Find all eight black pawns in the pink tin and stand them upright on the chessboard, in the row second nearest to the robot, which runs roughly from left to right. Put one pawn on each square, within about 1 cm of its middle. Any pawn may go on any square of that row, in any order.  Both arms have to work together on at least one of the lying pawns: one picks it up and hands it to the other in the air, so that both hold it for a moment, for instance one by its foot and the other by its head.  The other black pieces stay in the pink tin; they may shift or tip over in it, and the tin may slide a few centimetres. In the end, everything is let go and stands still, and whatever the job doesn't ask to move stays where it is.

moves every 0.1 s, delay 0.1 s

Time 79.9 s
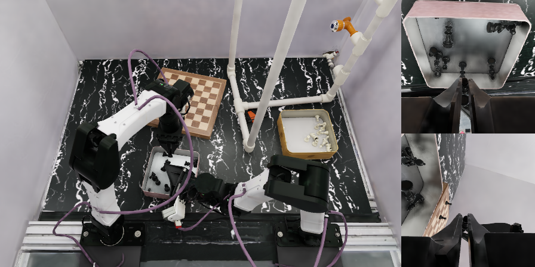C560 R473711343411525539471405494008 L476711361502600503599498486008

R501502501 L500492549528510489494
L500490547531510488494
L502487548533511488494
L503487548534510487494
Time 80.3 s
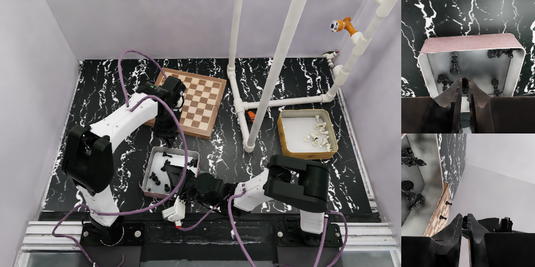C560 R473711343411525539470405494008 L475713371513597522597493477008

L505485548535510487494
L506484549536510486494
L508481548536511485494
L509478549537511485494
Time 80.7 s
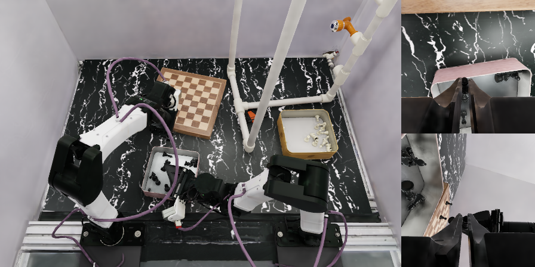C560 R473711343411525539470405494008 L474716378523587543594491468008

L510475549537512484494
L510473549538512484494
L510471549539512484494
L510469549539512484494
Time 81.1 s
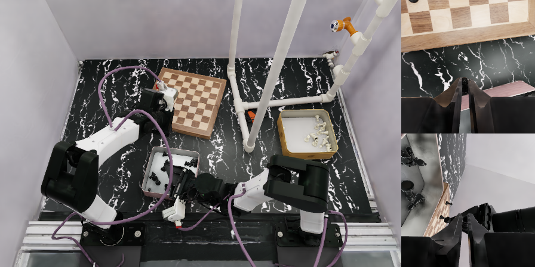C560 R473711343411525539470405494008 L473719387536572559590489458008

L511466549540512484494
L511466551541512484494
L510470551541513485494
L509478551540513486494
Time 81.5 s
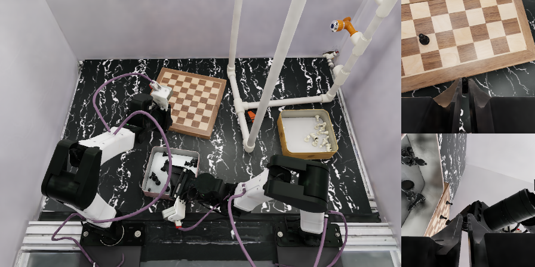C560 R473711343411525539470405494008 L474719397549550572585490449008

L508478550540513486494
L508481543537511488494
L507481532533510490494
L507480523529508492494
